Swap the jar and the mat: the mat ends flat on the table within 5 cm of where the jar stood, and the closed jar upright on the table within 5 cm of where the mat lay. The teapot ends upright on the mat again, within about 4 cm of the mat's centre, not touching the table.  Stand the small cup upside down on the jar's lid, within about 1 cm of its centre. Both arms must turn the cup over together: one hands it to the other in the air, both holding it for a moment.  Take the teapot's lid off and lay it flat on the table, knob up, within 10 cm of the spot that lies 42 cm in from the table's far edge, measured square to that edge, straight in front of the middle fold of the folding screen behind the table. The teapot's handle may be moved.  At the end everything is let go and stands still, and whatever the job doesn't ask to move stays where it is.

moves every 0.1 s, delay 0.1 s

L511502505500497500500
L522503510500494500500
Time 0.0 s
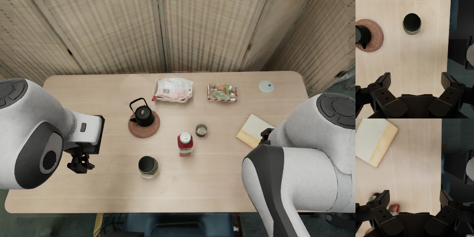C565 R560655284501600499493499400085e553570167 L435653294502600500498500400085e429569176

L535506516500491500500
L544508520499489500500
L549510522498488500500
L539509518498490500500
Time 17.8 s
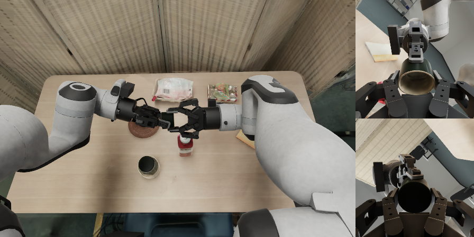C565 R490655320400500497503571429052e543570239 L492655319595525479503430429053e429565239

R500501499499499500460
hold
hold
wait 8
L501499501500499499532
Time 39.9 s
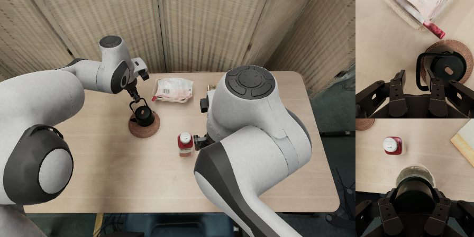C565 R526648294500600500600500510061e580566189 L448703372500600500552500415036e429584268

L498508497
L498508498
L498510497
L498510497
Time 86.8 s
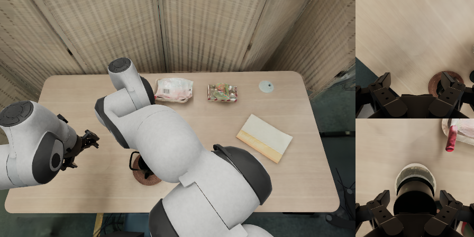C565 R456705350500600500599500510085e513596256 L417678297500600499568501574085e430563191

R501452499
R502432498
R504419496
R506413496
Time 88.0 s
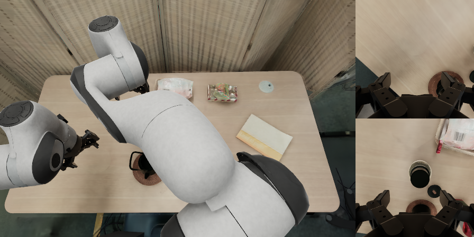C565 R454669350496600500599504512085e519585249 L417678297500600499568501574085e430563191

R507500501500502496500
R503499502
hold
hold
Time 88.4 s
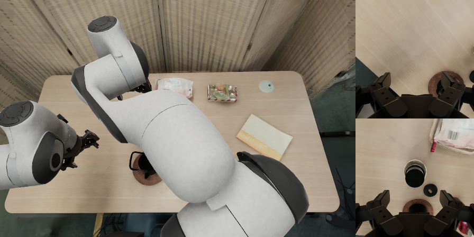C565 R456669350500600500599500510085e519585250 L417678297500600499568501574085e430563191

hold
hold
hold
hold
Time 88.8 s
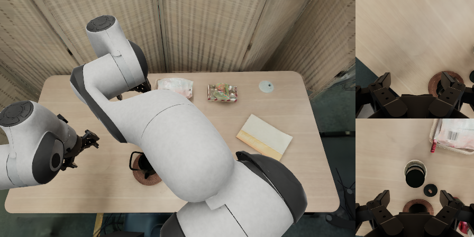C565 R456669350500600500600500510085e519586250 L417678297500600499568501574085e430563191

hold
hold
hold
hold
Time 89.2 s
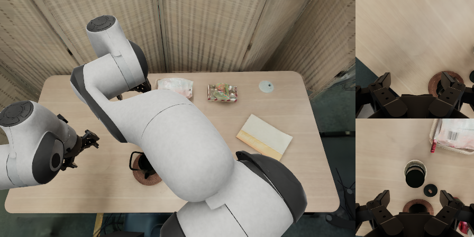C565 R456669350500600500600500510085e519586250 L417678297500600499568501574085e430563191

hold
hold
hold
hold
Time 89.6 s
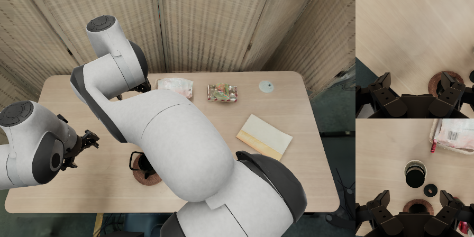C565 R456669350500600500600500510085e519586250 L417678297500600499568501574085e430563191

hold
hold
hold
hold
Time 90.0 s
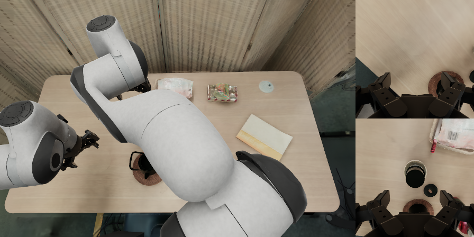C565 R456669350500600500600500510085e519586250 L417678297500600499568501574085e430563191

done
